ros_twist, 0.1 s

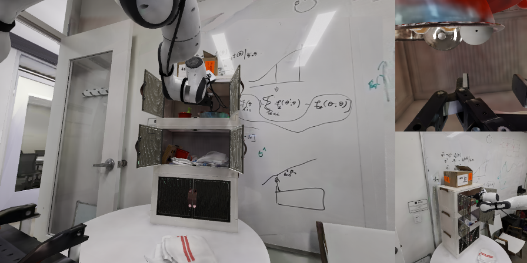R 861 -68 695, 94 28 -17, -26 96 13, 56. Camera 4 -448 415, 90 43 10, 43 -90 3

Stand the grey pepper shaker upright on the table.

twist: {linear: {x: 0.000, y: 0.000, z: 0.000}, angular: {x: 0.00, y: 0.00, z: 0.00}}
gripper: {position: 0.056}
